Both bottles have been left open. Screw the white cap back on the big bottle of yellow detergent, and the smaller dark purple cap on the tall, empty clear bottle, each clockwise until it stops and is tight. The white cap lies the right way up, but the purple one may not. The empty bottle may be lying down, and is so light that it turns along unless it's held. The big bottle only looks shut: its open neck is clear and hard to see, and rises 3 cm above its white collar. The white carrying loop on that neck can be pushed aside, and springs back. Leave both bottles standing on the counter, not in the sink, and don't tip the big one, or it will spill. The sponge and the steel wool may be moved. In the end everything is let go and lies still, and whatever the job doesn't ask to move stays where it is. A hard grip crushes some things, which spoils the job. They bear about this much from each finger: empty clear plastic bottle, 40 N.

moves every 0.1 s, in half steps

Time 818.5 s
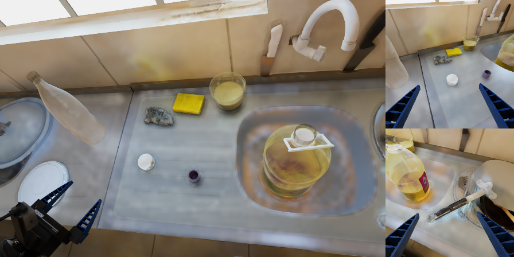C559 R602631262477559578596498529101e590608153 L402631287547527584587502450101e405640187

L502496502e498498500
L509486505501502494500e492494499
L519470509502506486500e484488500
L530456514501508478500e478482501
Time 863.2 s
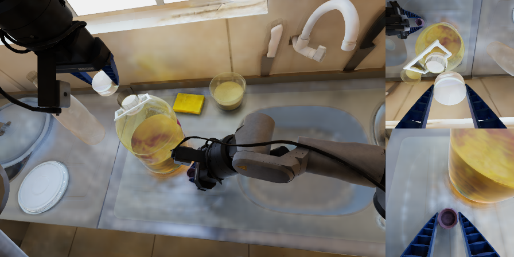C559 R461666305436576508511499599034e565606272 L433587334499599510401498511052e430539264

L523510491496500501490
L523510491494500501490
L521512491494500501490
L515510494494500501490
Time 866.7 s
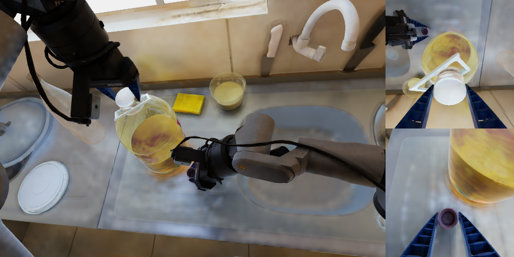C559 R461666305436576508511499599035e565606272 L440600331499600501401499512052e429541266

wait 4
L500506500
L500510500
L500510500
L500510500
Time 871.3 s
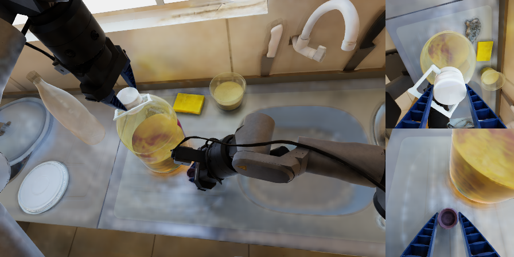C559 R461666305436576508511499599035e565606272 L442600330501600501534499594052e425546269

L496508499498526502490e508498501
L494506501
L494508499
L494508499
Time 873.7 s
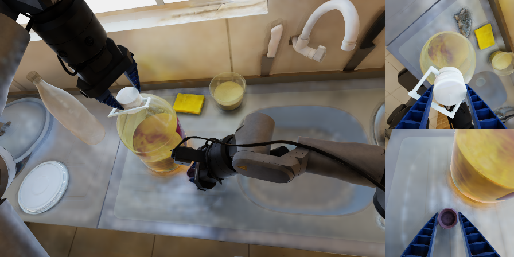C559 R461666305436576508511499599035e565606272 L442601330501600501563499577051e426546270

L500494500
L500494500502500500514
L500494500502500500510
L500494500500500500507
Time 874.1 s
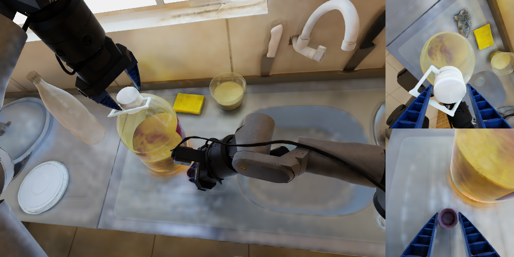C559 R461666305436576508511499599035e565606272 L442600330502600501563498577060e426546270

hold
hold
hold
L500490500
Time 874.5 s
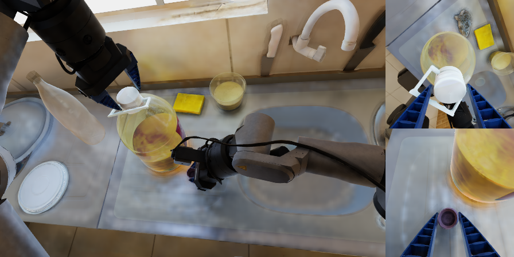C559 R461666305436576508511499599035e565606272 L442599330501600501563499577060e426546270

L500476500
L500482500
L500484502506500499500
L500478500510500501500
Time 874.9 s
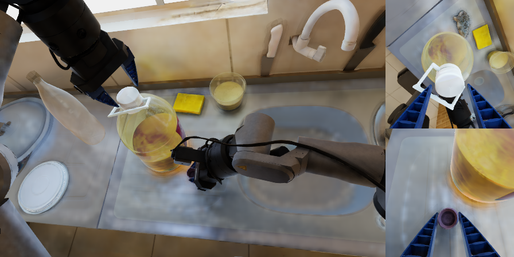C559 R461666305436576508511499599035e565606272 L442595330501600504563496577060e427545269

L500468500514500500500
L500470500512500500500
L498482500506500499500
L500494500
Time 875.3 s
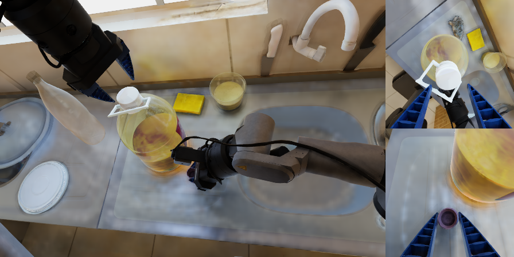C559 R461666305436576508511499599035e565606272 L442591330502600510564491577060e425542266

L498500500
hold
L496488501506498501540
L494478499512500500540
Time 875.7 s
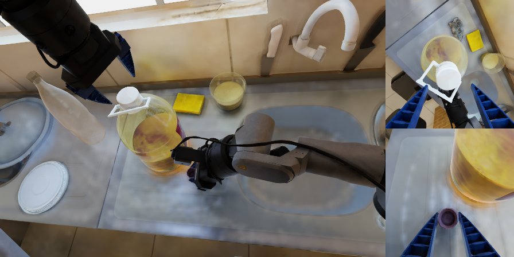C559 R461666305436576508511499599035e565606272 L441590330501599513564489577083e423541264

L491470495514500500527
L491476495510500501509
L496488499
hold
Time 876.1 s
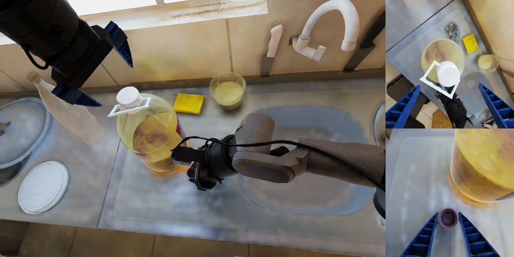C559 R461666305436576508511499599035e565606272 L440586329501598518564485575100e420539260

hold
hold
L494500503e496500499
L481500507504502499500e485502494
L463500513510508497500e468504488
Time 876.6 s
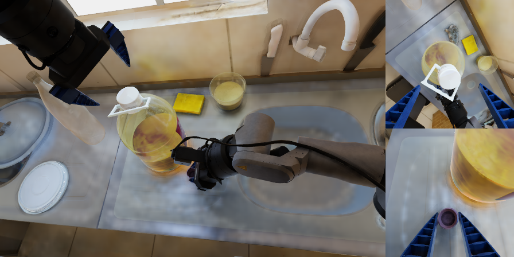C559 R461666305436576508511499599035e565606272 L438586331502598521565483574100e418540260

L446500517514512496500e453510482
L430504520516514498500e442516478
L418508521520518497500e434522473
L408512523522520499500e425528466
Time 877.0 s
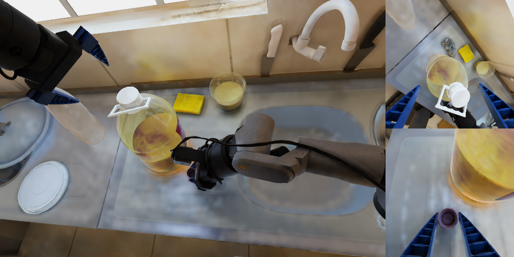C559 R461666305436576508511499599035e565606272 L422587335507594533573473562100e405543254

L398518520524522501500e422538460
L395526518528524500500e417548453
L393532515531524504500e416558447
L396540510533526508500e422568444
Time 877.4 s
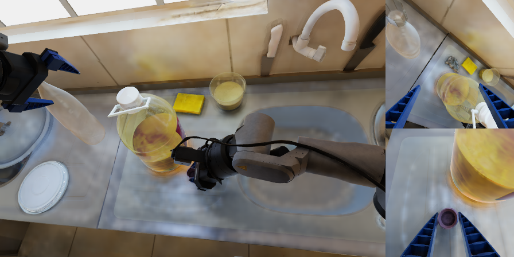C559 R461666305436576508511499599035e565606272 L400593339512585551585465540100e389554244

L404544507534526510500e427578441
L410550504534524512500e438586442
L417552501536524513500e447592439
L427556498536522515500e455598439
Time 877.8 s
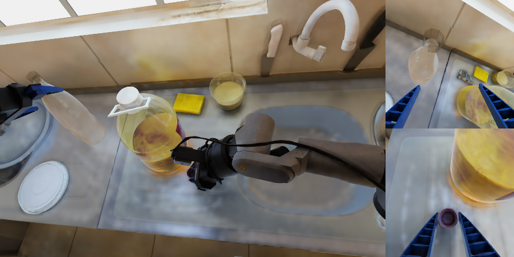C559 R461666305436576508511499599035e565606272 L381603341515571569594467514100e376572232

L443552500537520517500e468602444
L453546496535516519500e479600448
L463544495533514520500e489598451
L473538496533512520500e498592456
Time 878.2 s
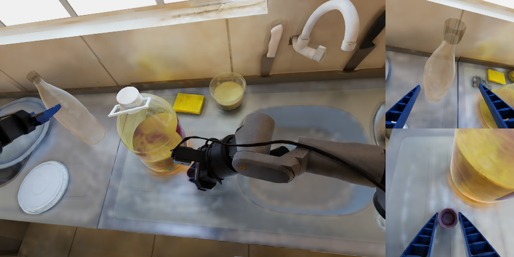C559 R461666305436576508511499599035e565606272 L371613341514553584598482495100e372592222

L481534494531508518500e505584461
L487528494526506517500e510574466
L491522495522504515500e513562474
L495514497518502512500e511550480
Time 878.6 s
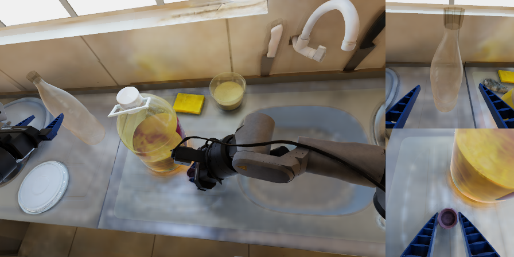C559 R461666305436576508511499599035e565606272 L368618340512538592599496489100e374606215

L497510496511502509500e510536486
L498504498507500505500e507522493
Le503508495
hold
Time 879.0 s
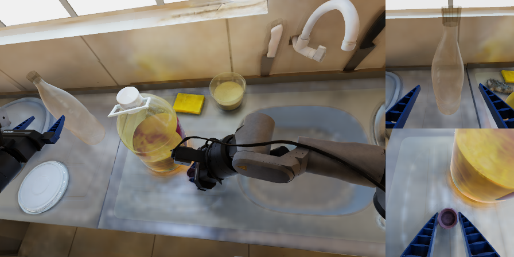C559 R461666305436576508511499599035e565606272 L368619339511534593599500488100e375611214

hold
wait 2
L501510508e501502506
L504528530502502498500e501508524
L503550554e502514544
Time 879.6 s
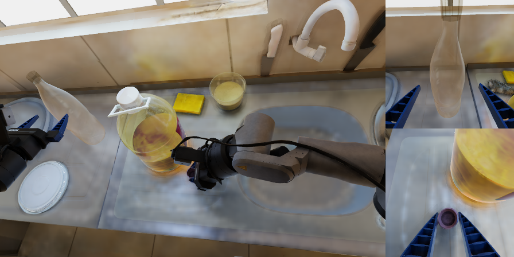C559 R461666305436576508511499599035e565606272 L368623344512534593599500488100e375612217

L507566568e506516558
L509568569e506512560
L508558559498500502500e507508552
L505536538e505504536
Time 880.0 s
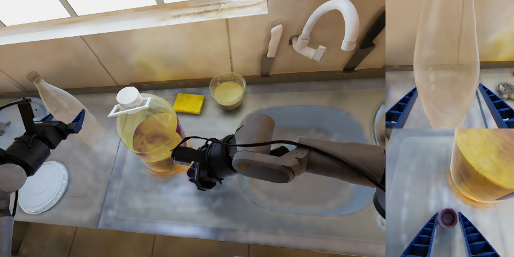C559 R461666305436576508511499599035e565606272 L369636356512534593599500488100e376614226

L502512516e502500514
L499500504
hold
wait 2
L498498500500500500493
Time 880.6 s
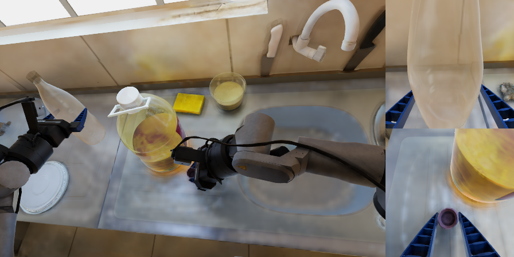C559 R461666305436576508511499599035e565606272 L369637357512534593599500488099e377614228

L500498500500500500493
L500500500500500500486
L500500500500500500486
L500500500500500500486
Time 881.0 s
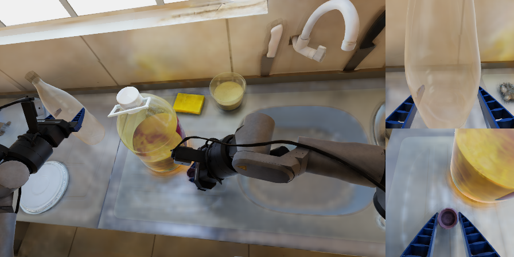C559 R461666305436576508511499599035e565606272 L369636357512534593599500488085e377614228

L500500500500500500486
L500500500500500500486
L500500500500500500486
L500500500500500500493
